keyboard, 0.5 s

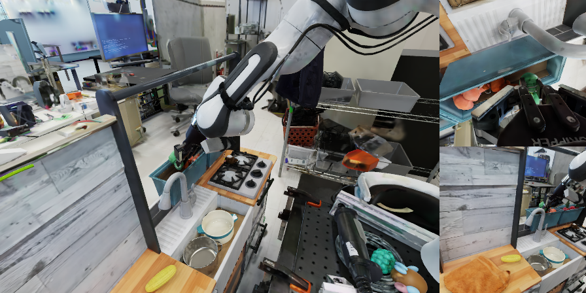R -140 453 640, -50 87 3, -58 -31 -75, 22. Camera 644, 0 52 86, 100 0 0

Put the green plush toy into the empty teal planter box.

> f3 s1 x22
